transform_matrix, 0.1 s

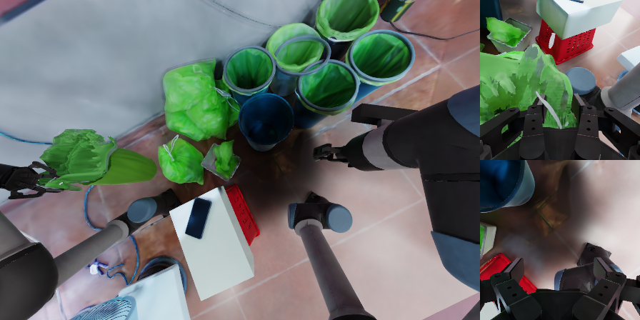R 221 -332 488, 0 0 -100, -20 -98 0, 85. L 134 629 454, -24 -67 -70, -97 15 18, 32. Camera 164 -107 895, 14 11 -98, 1 -99 -11
right matrix: 0.980 -0.201 0.002 0.221 -0.201 -0.980 -0.001 -0.332 0.002 0.001 -1.000 0.488; gripper: 0.085
left matrix: 0.010 -0.972 -0.235 0.134 -0.727 0.154 -0.669 0.629 0.687 0.178 -0.705 0.454; gripper: 0.032

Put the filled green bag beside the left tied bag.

right matrix: 0.980 -0.201 0.003 0.221 -0.201 -0.980 -0.002 -0.332 0.003 0.001 -1.000 0.488
left matrix: 0.009 -0.973 -0.232 0.125 -0.728 0.152 -0.668 0.622 0.685 0.175 -0.707 0.387; gripper: 0.000
